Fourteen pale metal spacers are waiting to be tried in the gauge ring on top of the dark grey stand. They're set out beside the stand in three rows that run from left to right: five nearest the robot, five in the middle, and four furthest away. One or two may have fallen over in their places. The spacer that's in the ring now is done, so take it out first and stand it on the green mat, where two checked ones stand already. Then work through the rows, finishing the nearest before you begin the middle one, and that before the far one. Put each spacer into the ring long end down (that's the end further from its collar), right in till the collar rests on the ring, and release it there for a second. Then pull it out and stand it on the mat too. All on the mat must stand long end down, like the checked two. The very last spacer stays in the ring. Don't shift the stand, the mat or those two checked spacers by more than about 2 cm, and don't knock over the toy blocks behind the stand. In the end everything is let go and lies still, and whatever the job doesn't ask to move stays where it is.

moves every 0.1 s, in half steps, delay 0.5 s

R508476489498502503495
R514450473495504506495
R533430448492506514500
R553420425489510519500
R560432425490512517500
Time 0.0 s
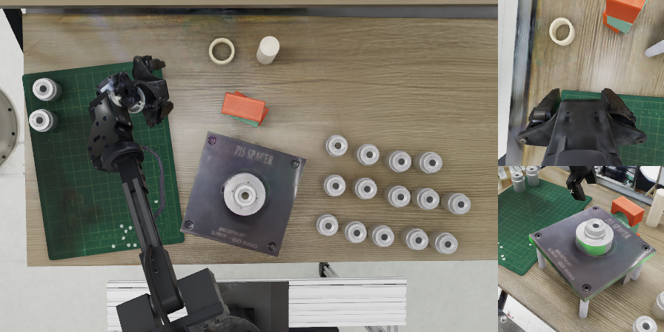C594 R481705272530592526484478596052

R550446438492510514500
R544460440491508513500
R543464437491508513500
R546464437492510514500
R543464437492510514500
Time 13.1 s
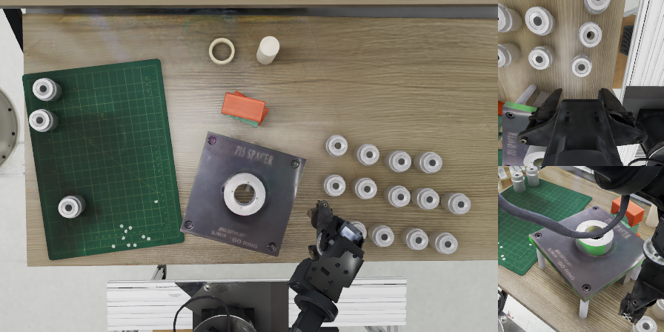C594 R539697218500600499498501600044

R507512500
R504514498
R504514498
R504512498
R504506498
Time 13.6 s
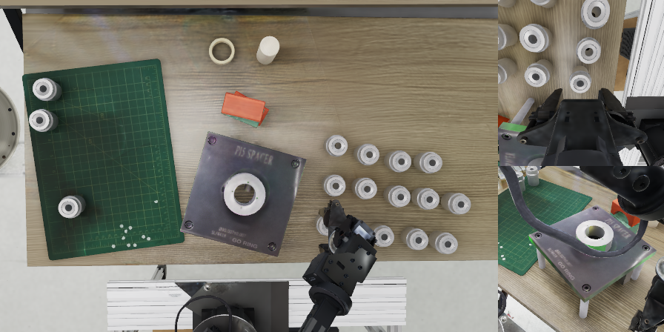C594 R543701217500600498500502600044

R504502498
hold
hold
hold
hold
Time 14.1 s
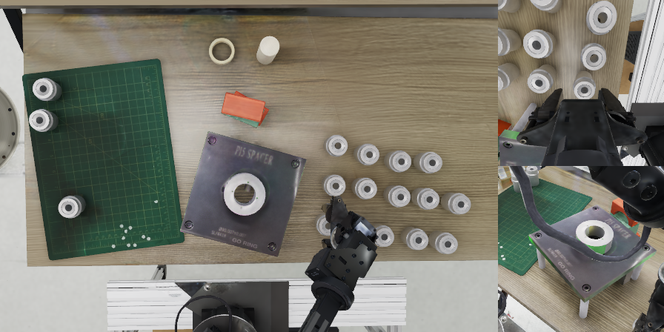C594 R544703219501600500500500600044

hold
hold
R499516494
R498532489499500502500
R495530489
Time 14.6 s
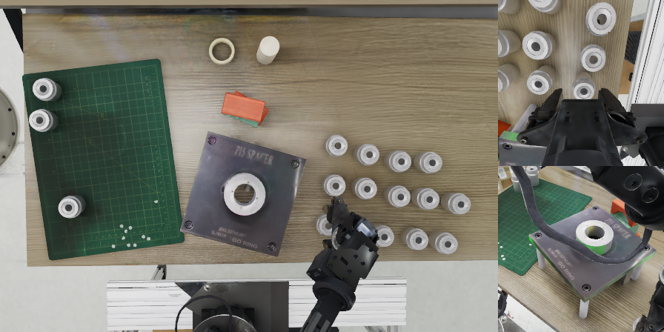C594 R545703218501600500500500600044

R496518495
R497508498499500502460
R497502498499500502460
R498500499500500500470
R498502499500498500472
R498502499500498500472
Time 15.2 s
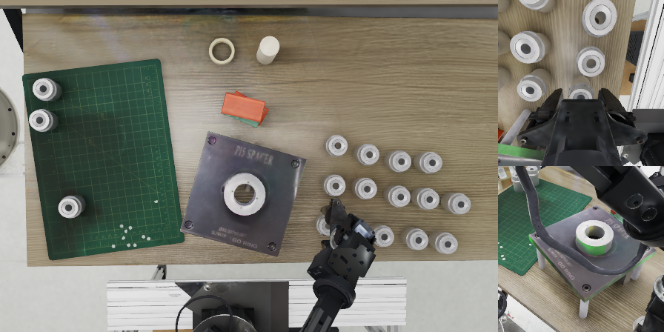C594 R545707217501600500500500600044

R498500499500500500472
R504484505502500497490
R508466513505498494490
R501442513505500494490
R492422511
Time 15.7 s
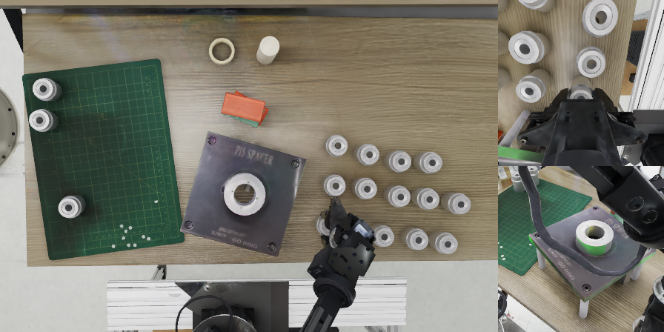C594 R545708217501600500500500600030

R471398523506500495490
R448386534505498496490
R441402536506496495490
R445424534506494495490
R442442529504494495490
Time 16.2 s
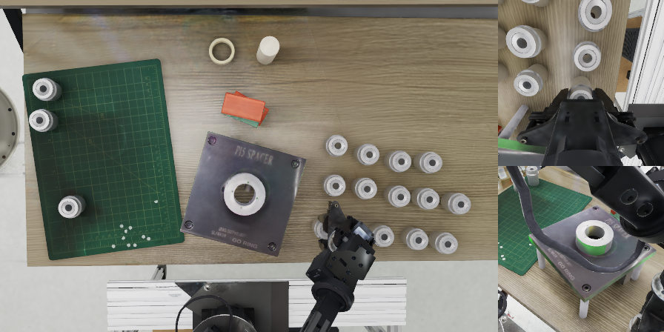C594 R543704216499600498500502600030

R439450530502496497490
R433454530502496497490
R436458530504494498490
R456468520505494496490
R461474516505496496490
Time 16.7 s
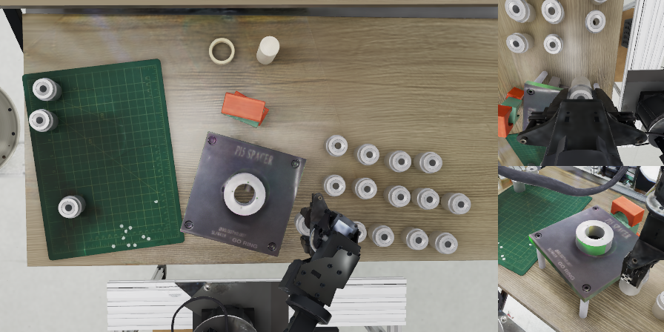C594 R532685222498600499502501600030

R462476514
R464476516
R471478513
R479480509
R485490507
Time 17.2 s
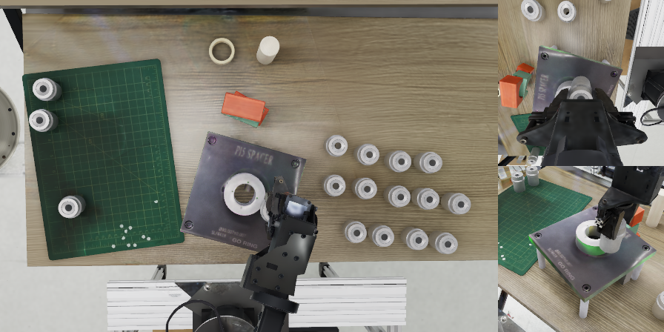C594 R520679228499600498501502600030

R489498505
R492504504
R490506503
R491508506
R494504505
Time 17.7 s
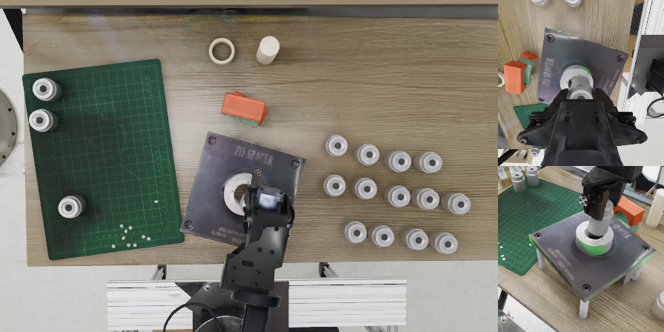C594 R513677230499600499500501600030

R495500504
R498496503
R498494503
R499494502
R499494502
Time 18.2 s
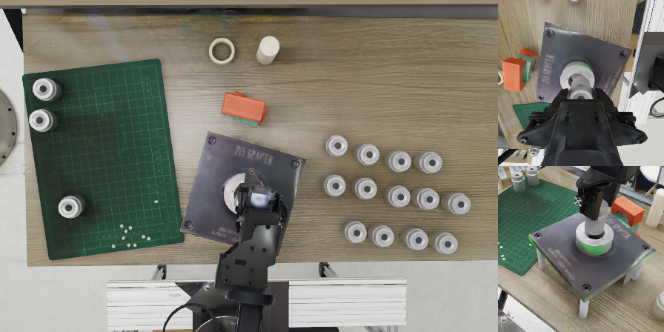C594 R511678230499600500500500600030

R500496503
hold
hold
hold
R500504500497500500490
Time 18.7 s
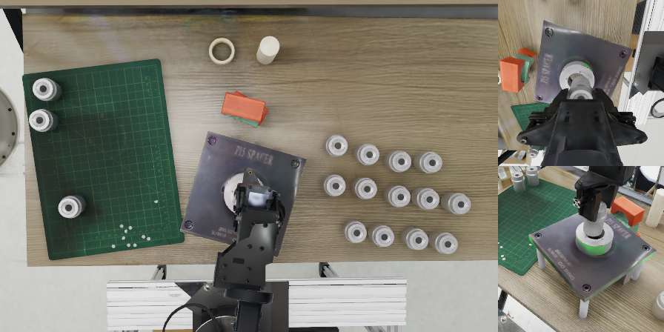C594 R511679230500600499500501600030

R500510500
R500514500496500502490
R501516498
R500520497
R500514497
R500512497
R501516498
R500514500
R500514497
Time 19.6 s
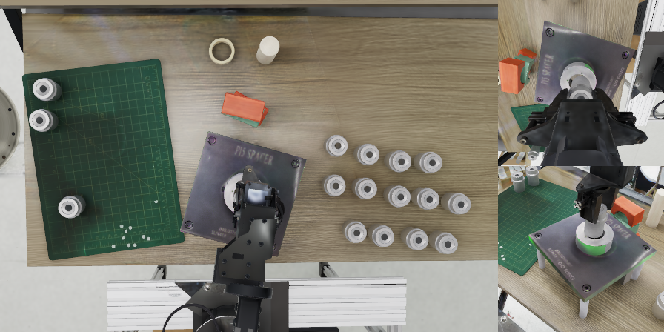C594 R511680231500600499500501600030

R500516497
R500512497
R500514497
R500516497
R500514497
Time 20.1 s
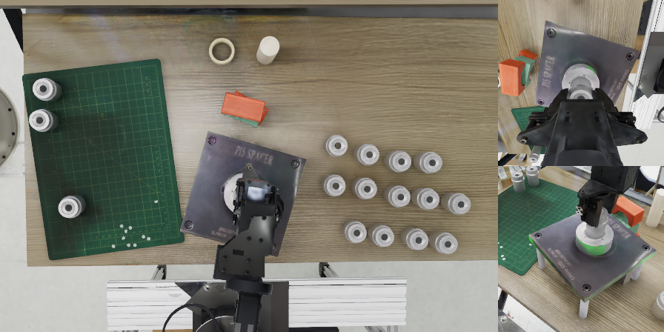C594 R511682232500600500500500600030

R500514497
R501516496
R500512497
R500512497
R500516497
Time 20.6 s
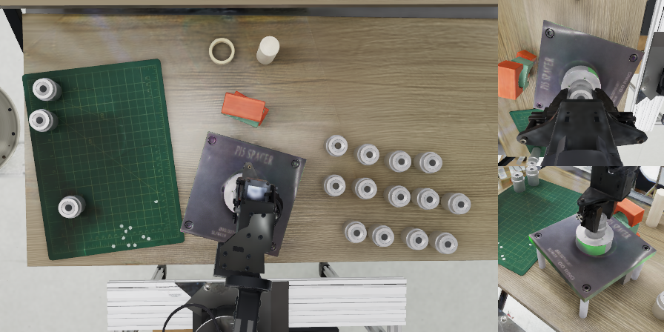C594 R511685232500600500500500600030

R500514497
R500508497
R500504497
R500504497
R500504497
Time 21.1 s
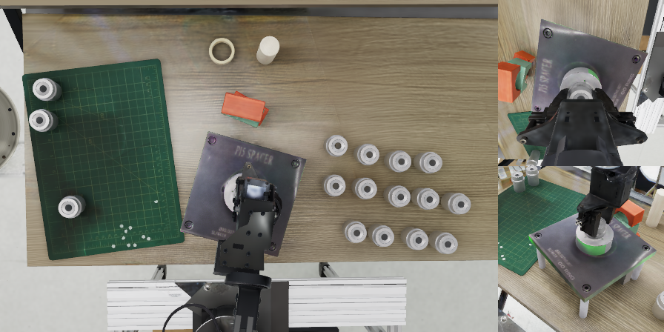C594 R511688232500600500500500600030

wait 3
R500500500499500502516
R500498500499500502516
R502496501499500502514
R502494501
R500494500
R499496502
hold
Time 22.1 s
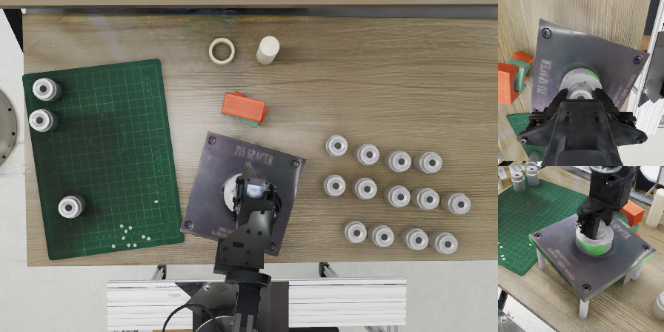C594 R511688232500600500500500600036

hold
hold
hold
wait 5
R500498500501500498460
R501500498500500500460
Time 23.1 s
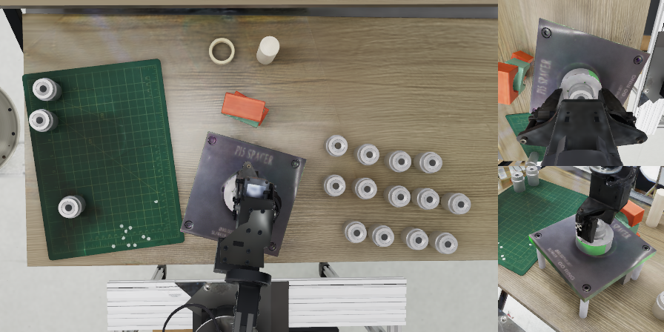C594 R511689232500600499500501600044

R500500500500500500470
R500498500501500498472
R500500500500500500472
R500500500500500500472
R502480504504500498490
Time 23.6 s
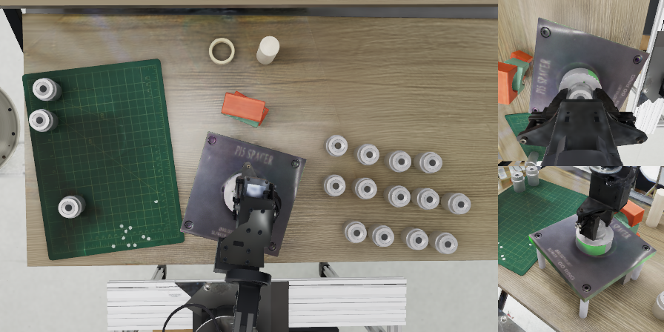C594 R511689232499600499500501600030

R502462507508500499490
R502448507507502500490
R502436504506502499490
R492440501506500499490
R480448497506500499490
R458476489506498499490
R440498484506496499490
R429514478504492498490
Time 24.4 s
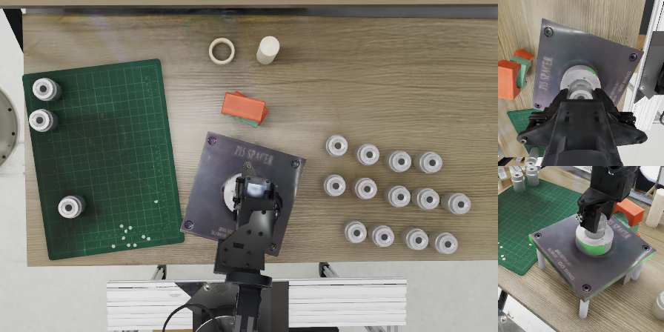C594 R511684232499600498500502600030

R428518477503490500490
R427518479504490501490
R428518480506492499490
R427516479506490499490
R428518477504490501490
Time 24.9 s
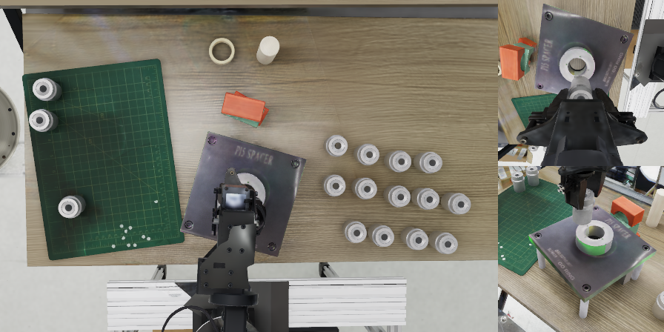C594 R504677230499600499500501600030

R428520477504490501490
R429522478504490501490
R429524475502490501490
R429526475500490500490
R429526475500490500490
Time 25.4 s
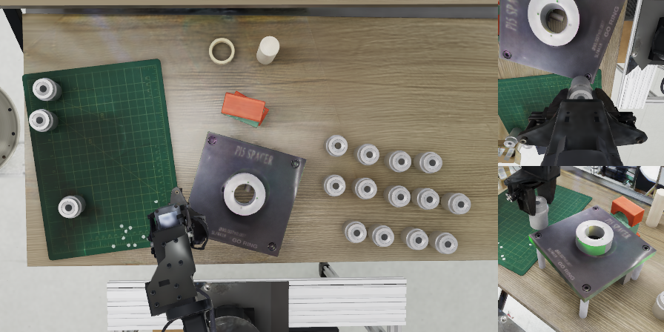C594 R487684223500600497497503600030

R429526475500490500490
R432532475500492500490
R433534476502492501490
R453520486
R473526493
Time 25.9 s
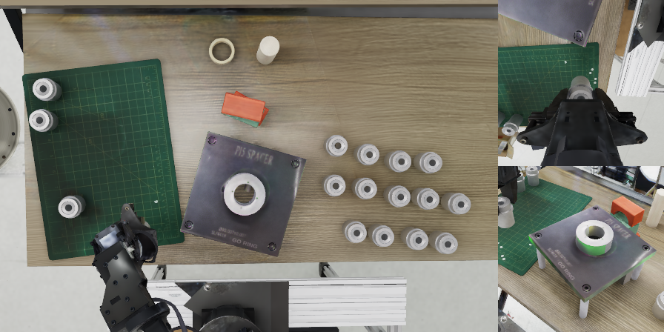C594 R471689218499600499492501600030

R483534500
R487536501
R492530497
R494524498
R496520499
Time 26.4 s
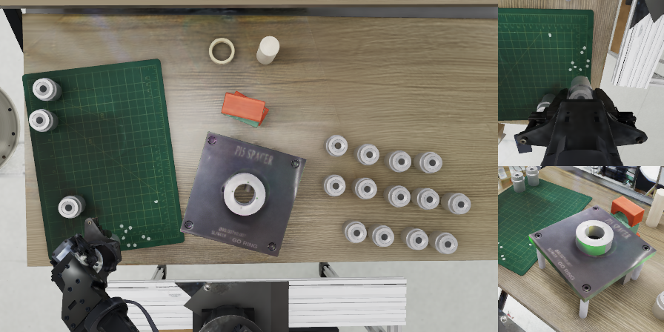C594 R459697212501600497486503599030

R496518499
R497516500
R497516500
R497514500
R497514500
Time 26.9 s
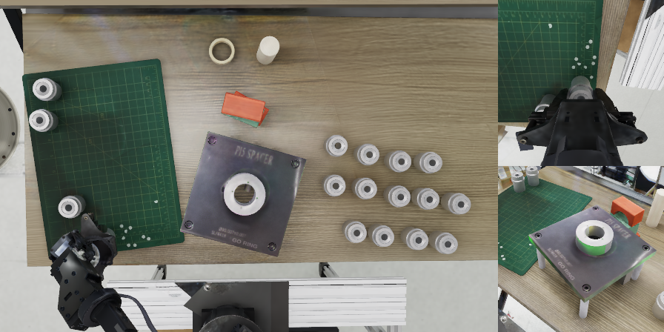C594 R457704213500600499486501599030

R497508500
R496502502
R497504500
R496502502
R496502502
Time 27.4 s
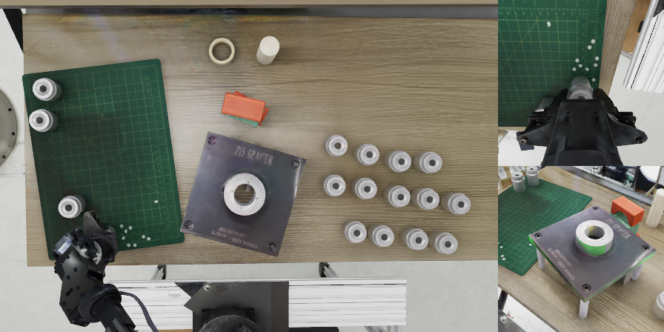C594 R457707213500600499486501599030

R497502500
R497502500
R496502502
R497502500500502500514
R497502500502502501510
R497502500502500501508
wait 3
R496472505500500503500
R493442512504500508500
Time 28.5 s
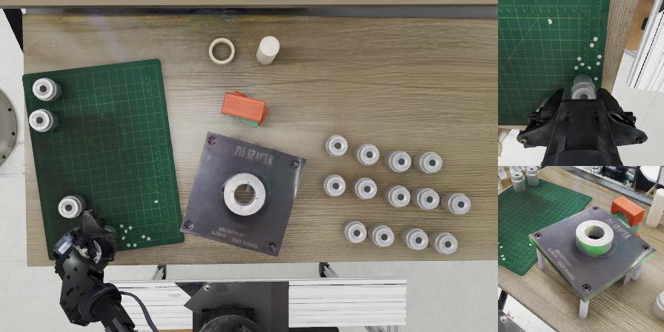C594 R456707214498600501487499599039

R509434511504500505500
R522432511505502506500
R547452507503502502505
R565466510503504502505
R575474510503506502500
R581478505502506501500
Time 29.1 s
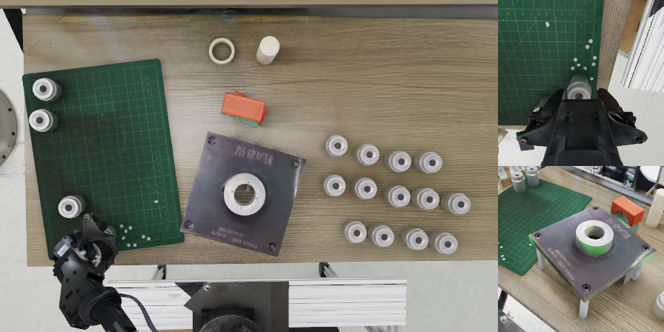C594 R457704213499600499486500599039

R581478505502508501500
R580478506502508501500
R580480506500508500500
R579480503500510500500
R580482502502510501500
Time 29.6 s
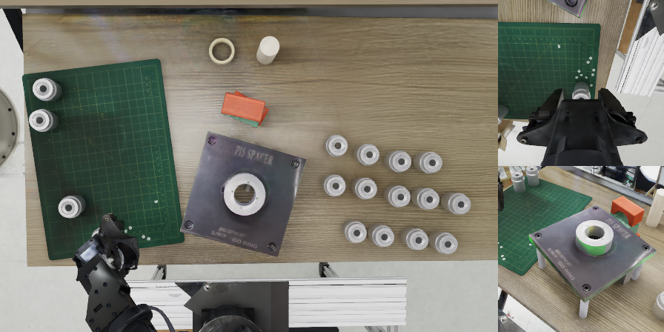C594 R467695215497600502486497599044

R580482502502510501500
R580480502502512501500
R580480502502512501500
R582484500502512501500
R581486497500512500500
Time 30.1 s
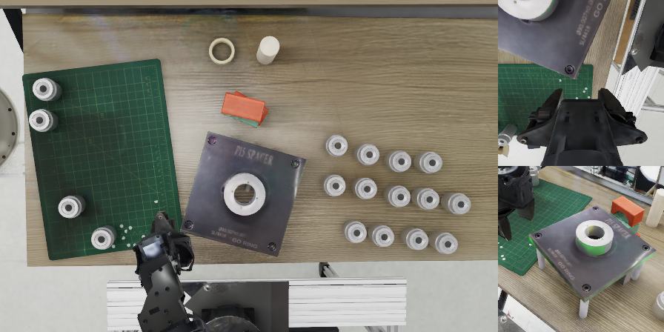C594 R485691216498600502487498599044

R581490497500512500500
R583494499502510501500
R581502497500512500500
R582504500500512500500
R580510499500510500500
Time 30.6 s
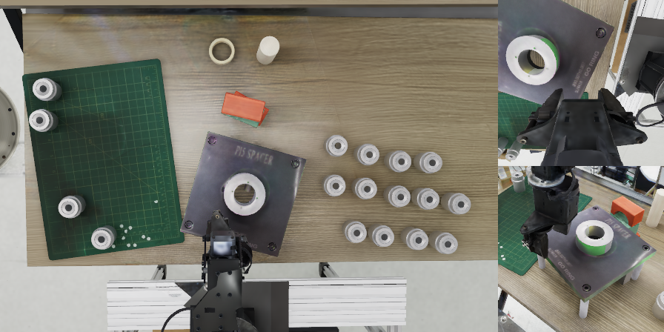C594 R504689216499600501489499599044

R582514500501512498500
R580516499501510498500
R581516497500508500500
R581516497501508498500
R581518497500508497500
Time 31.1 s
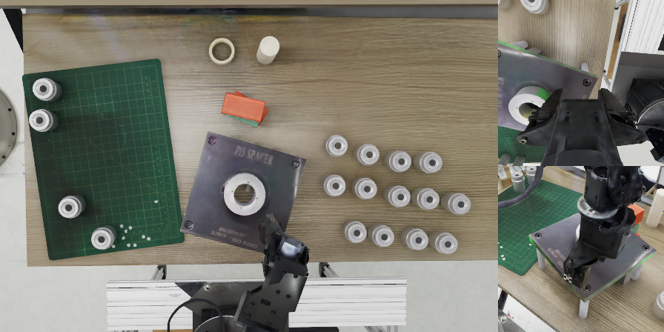C594 R521690214498600498492502600044

R578516498498508499500
R570514496500506500500
R554510495
R541514495
R534516498501504498500
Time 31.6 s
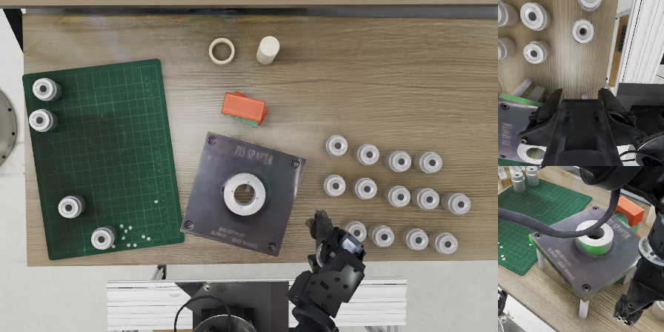C594 R539694215498600499496501600044

R530516497
R527512497
R520506497
R514506498
R511508498
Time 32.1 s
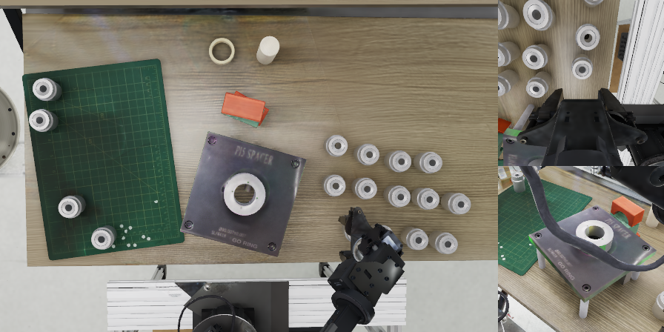C594 R550698215498600499499501600044

R508512499
R508512496
R505510496
R505504496
R507500498
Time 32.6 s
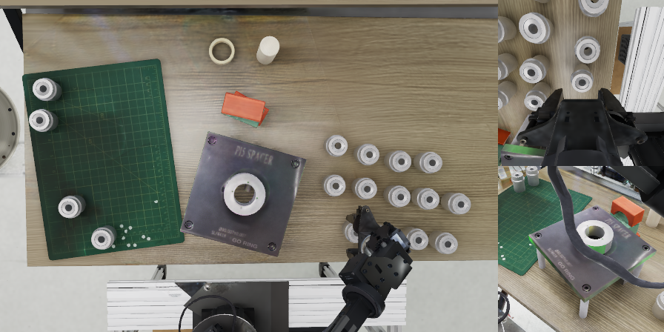C594 R553702215498600499500501600044

R507498498
R507498498
R507496498
R507496498
R505498496
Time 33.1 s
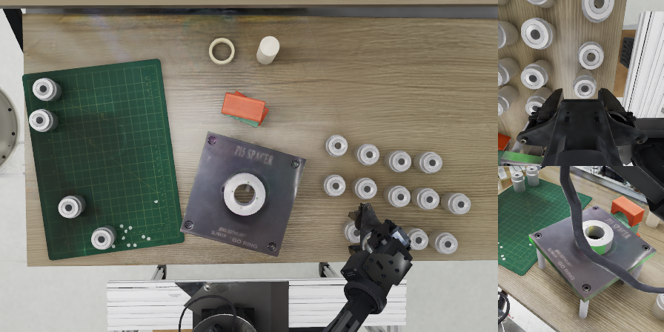C594 R555703216499600499500501600044

R504498498
hold
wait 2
R499516494
R500532490
R497530490
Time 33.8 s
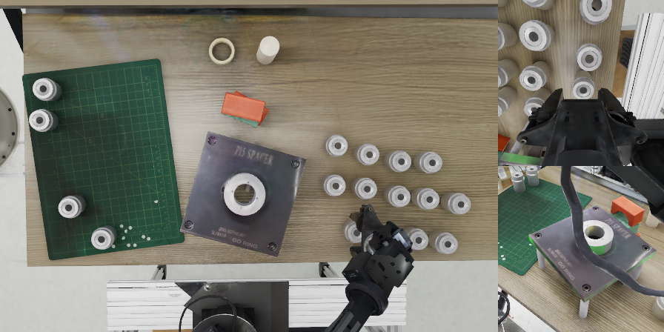C594 R555703215500600500500500600044

R496522492
R498510499499502502460
R497506498499502502460
R497504498499500502471
R497504498499500502472
R497504498499500502472
R497504498499500502472
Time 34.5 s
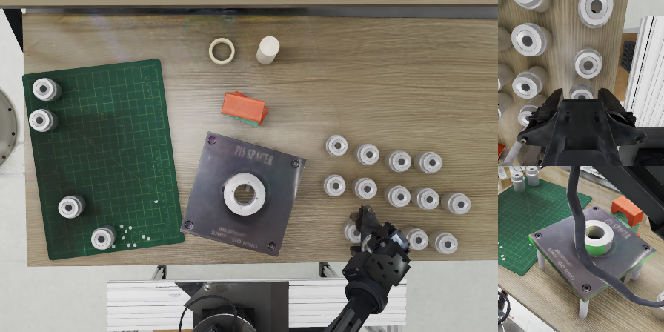C594 R556707215501600500500500600037

R505484506502500497490
R513464512506500492490
R505440514506500492490
R490424510
R473422520506498495490
R456434527506500495490
R440444531
R436448530
R434450529
R436452527501496498490
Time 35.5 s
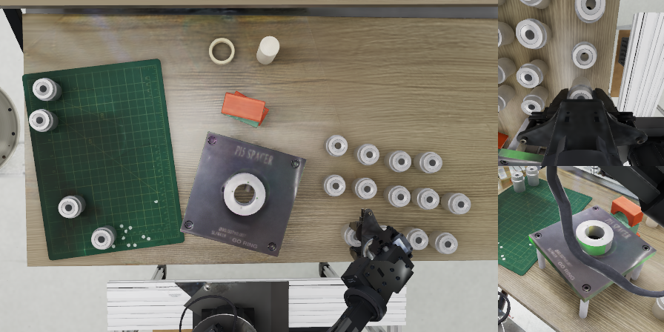C594 R555701214500600500501500600029

R434452526
R434452526504494498490
R433450530505494496490
R433450530504494498490
R432452529504494498490
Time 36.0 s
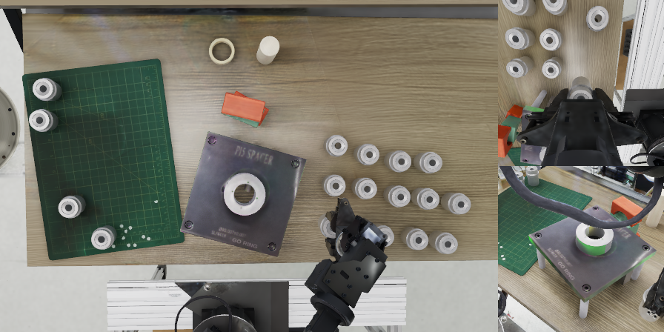C594 R542690220500600501503499600029

R437456526504496498490
R454468519506494499490
R461474516506494499490
R462476514
R461474513
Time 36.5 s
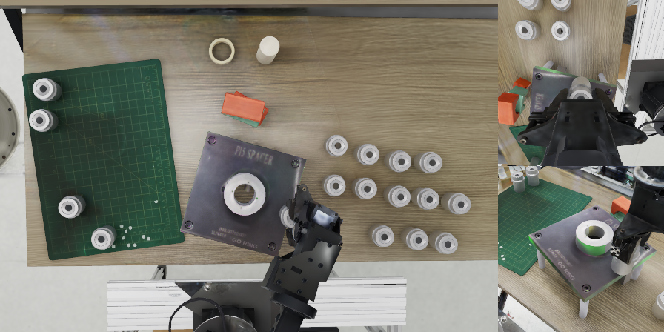C594 R527682225499600499503501600029

R467478511
R476480510
R482488507
R486496505
R490502503
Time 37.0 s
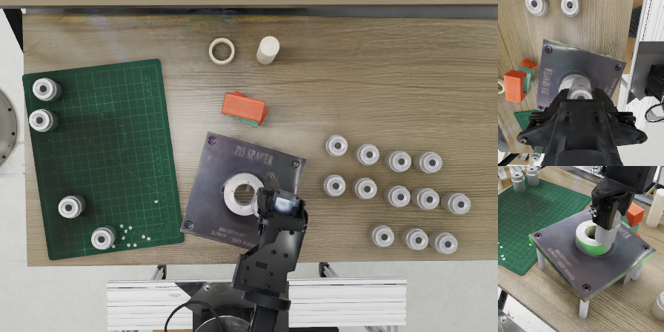C594 R517678229499600500502500600029

R490506503
R490506503
R492504504
R495498504
R496496502
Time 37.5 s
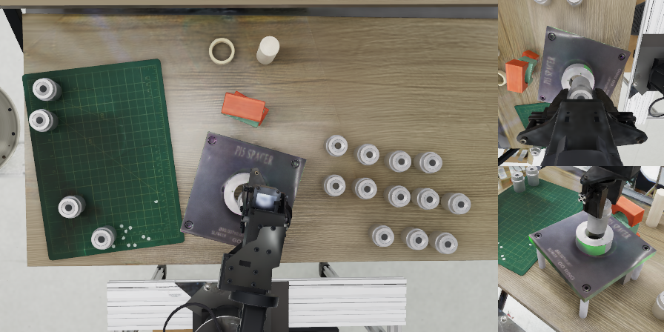C594 R513676230499600500500500600029

R496494502
R496494502
R496494502
R498496503
hold
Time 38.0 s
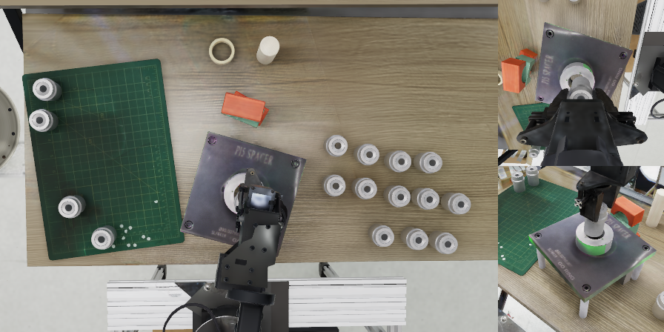C594 R512678230499600500500500600030

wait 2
R500504500498500499490
R500510500496500499490
R501514498
R501510498497500500490
R502514497
R501518496
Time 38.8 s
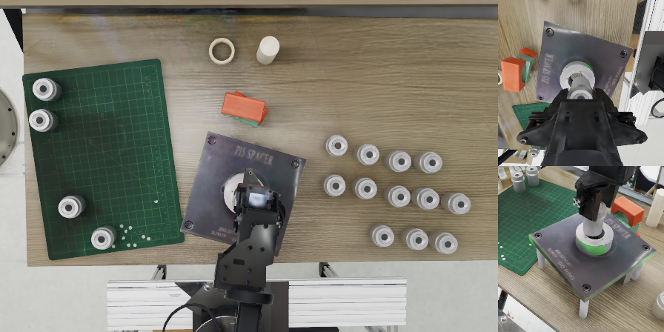C594 R511678230500600500500500600030

R500514497
R501514498
R501516498
R501514498
R501516496
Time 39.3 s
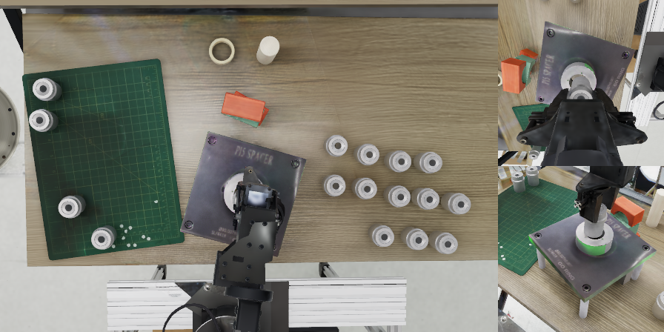C594 R511680231500600500500500600030

R500518497
R500514497
R500514497496500502490
R501516496
R500512497
